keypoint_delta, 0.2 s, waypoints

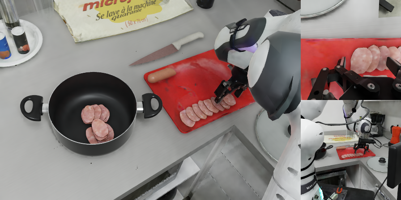R 341 841 616, -14 99 -8, -86 -16 -49, 87. Camera 857, 9 81 57, 99 -10 0

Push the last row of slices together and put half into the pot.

R490500488504501501497499497
